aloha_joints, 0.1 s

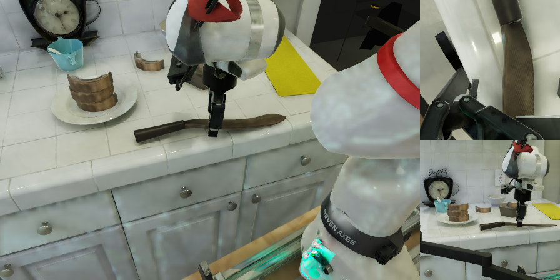R joints -29 -16 45 -164 33 153 106, 355 72 229, 5 9 -99, 85 -52 -1, 88. Camera -130 374 714, 62 -38 -69, -51 -86 1
[-0.506, -0.275, 0.780, -2.867, 0.584, 2.668, 1.851, 1.00]

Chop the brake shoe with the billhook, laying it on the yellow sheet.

[-0.503, -0.263, 0.777, -2.851, 0.584, 2.658, 1.848, 1.00]
